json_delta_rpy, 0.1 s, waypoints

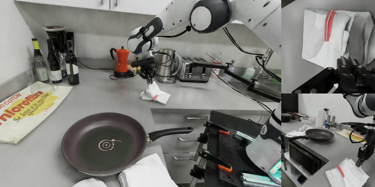R 584 -350 92, -34 -6 -94, 93 14 -35, 9. Camera 285 523 477, 34 -82 -46, -90 -42 9

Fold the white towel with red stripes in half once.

{"arm": {"position": {"x": 3.5, "y": 0.5, "z": -7.4}, "rotation": {"roll": 0.6, "pitch": -0.7, "yaw": -1.7}, "grip": 0.00}}
